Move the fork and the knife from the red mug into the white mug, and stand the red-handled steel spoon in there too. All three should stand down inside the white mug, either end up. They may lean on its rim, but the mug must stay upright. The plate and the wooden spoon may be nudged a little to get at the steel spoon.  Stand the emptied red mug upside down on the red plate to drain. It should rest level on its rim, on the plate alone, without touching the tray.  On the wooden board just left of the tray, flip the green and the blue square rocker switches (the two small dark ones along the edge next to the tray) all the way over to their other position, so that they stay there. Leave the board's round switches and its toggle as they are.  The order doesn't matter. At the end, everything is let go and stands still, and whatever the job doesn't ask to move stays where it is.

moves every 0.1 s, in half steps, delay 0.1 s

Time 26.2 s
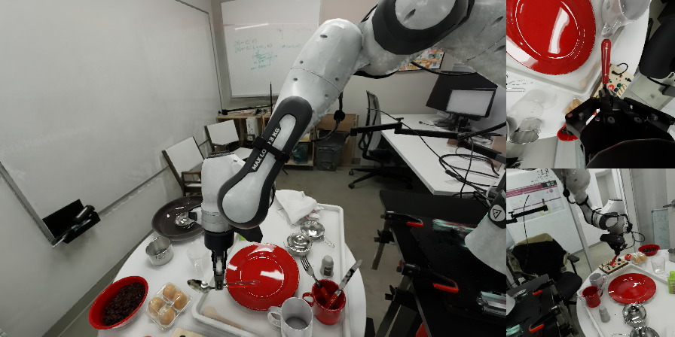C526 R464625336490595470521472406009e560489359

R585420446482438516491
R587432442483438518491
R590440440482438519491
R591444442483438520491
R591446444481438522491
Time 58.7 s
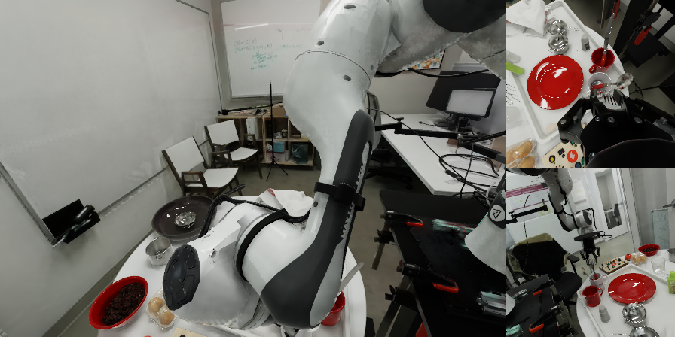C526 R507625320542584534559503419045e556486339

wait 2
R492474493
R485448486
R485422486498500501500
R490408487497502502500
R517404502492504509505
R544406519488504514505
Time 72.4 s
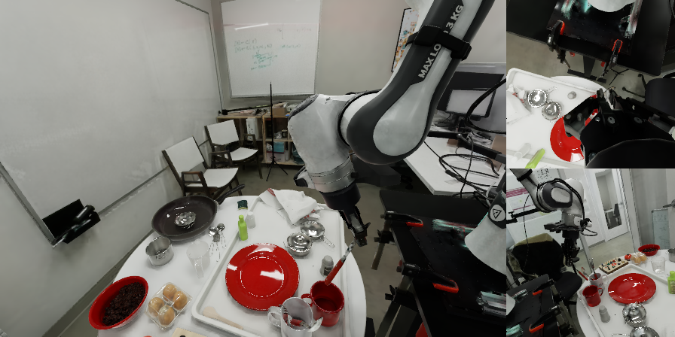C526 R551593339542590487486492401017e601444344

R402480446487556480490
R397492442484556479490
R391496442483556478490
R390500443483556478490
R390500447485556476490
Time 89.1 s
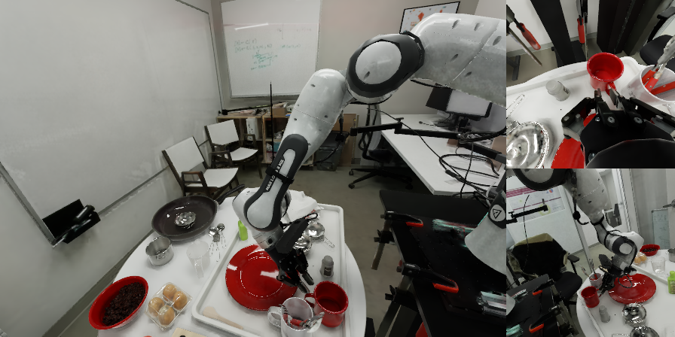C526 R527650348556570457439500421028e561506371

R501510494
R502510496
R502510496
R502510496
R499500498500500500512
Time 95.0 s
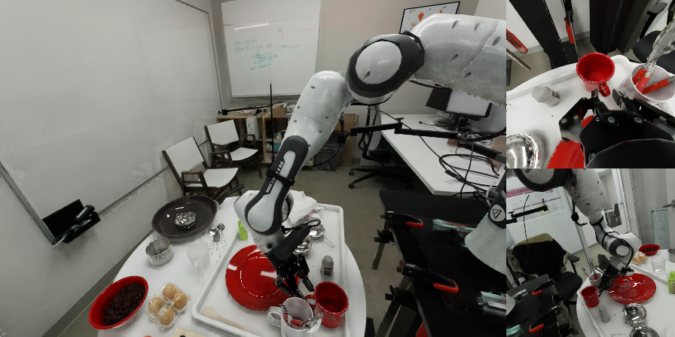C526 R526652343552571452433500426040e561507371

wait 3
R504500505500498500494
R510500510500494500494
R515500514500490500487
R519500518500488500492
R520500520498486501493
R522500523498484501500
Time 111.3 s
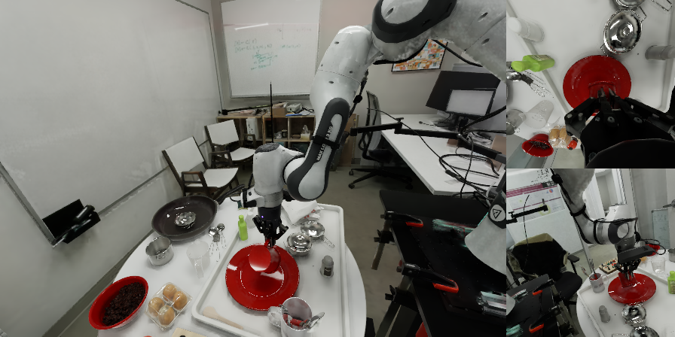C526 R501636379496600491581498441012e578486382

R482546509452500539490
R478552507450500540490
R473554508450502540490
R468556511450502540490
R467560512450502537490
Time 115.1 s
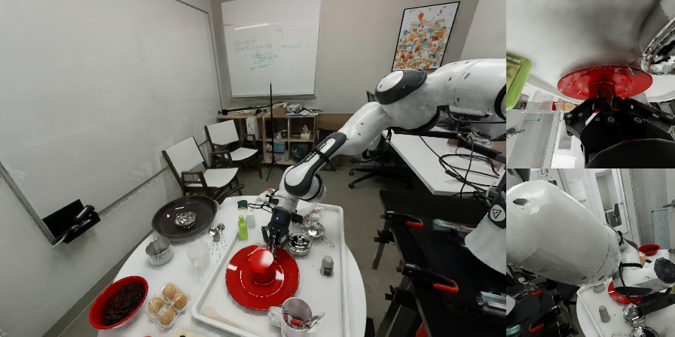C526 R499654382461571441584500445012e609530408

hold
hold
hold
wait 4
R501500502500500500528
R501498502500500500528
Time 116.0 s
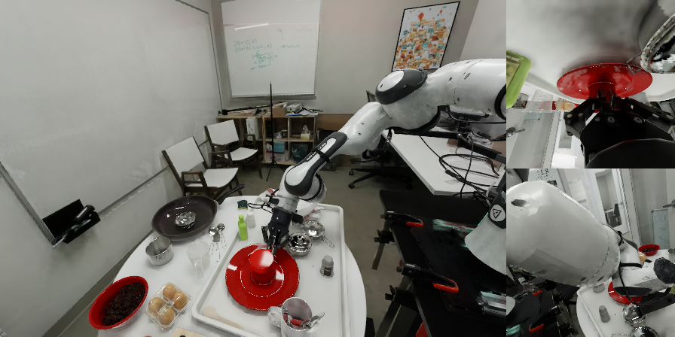C526 R499654381461570440584500445012e610530408

R512480519500500500528
R522464533502500499518
R532438543502498499528e527434512
R541420544500496497520e532414513
R538390531501496494518
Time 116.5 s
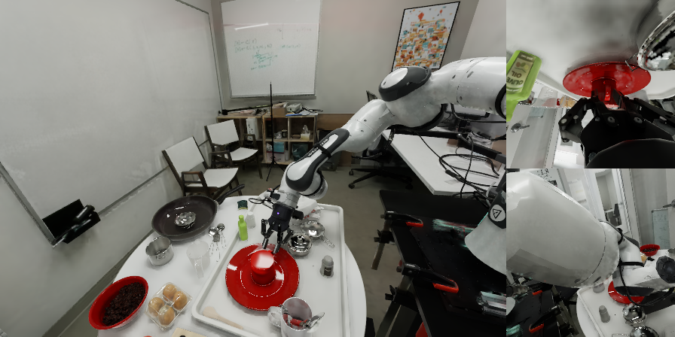C526 R500649386458569441583502444046e613527409

R532368519501496494509
R526350505500496493500
R526342495500496490500
R528388494499498488500
R528434494500498487500
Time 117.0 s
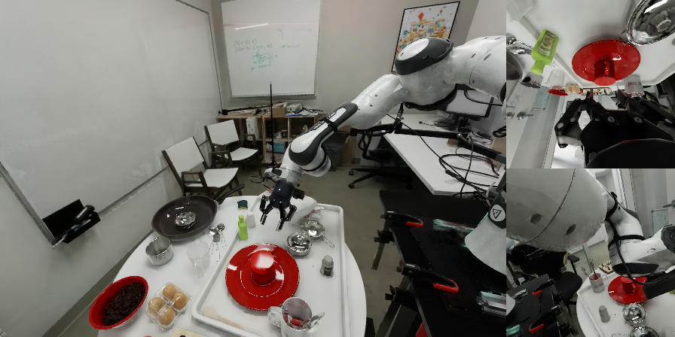C526 R501623390457568441583504445060e620511411

R526478495500500487500
R520498493499500488500
R514504495498502491500
R513504500498502491500
R511502504500502493500
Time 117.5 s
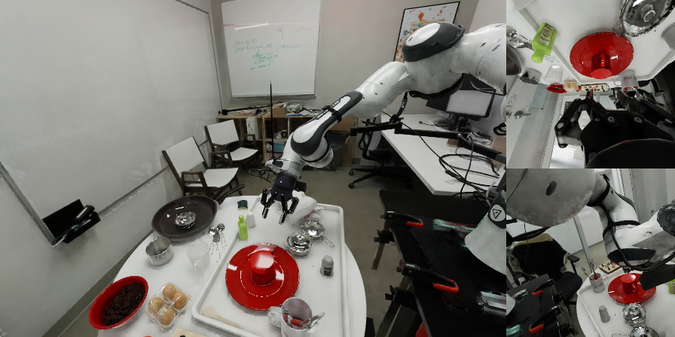C526 R503620389459569440584502445060e622505410

R506500505501500494500
R502498503
hold
hold
R498504497
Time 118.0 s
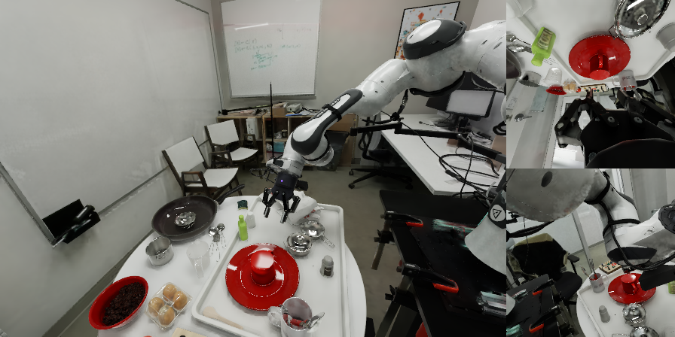C526 R504619389461570441584500445060e621503410

R499504498
hold
hold
hold
hold
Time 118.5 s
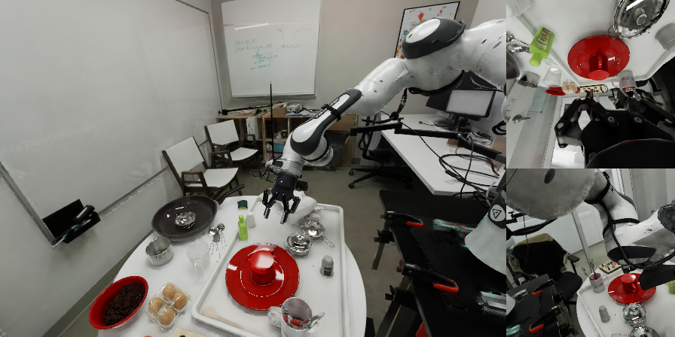C526 R504620389462571440584500446060e621503409

hold
hold
hold
hold
hold
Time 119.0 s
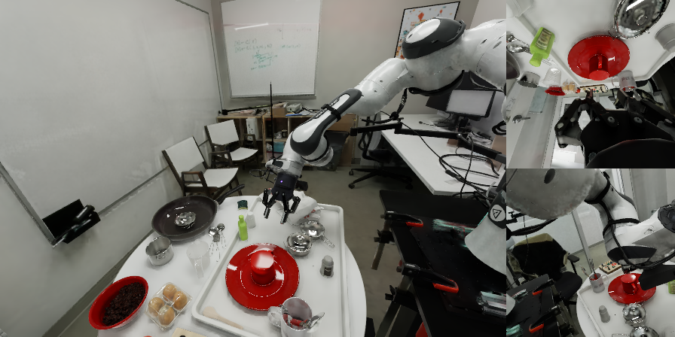C526 R504620389462571441584500445060e621503409

hold
hold
hold
hold
hold
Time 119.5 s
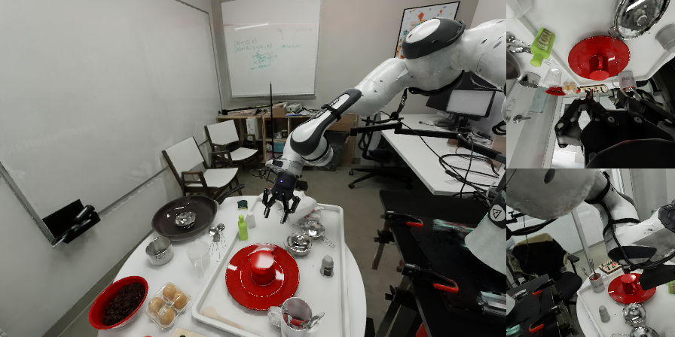C526 R504620389462571441584500445060e621503409

done
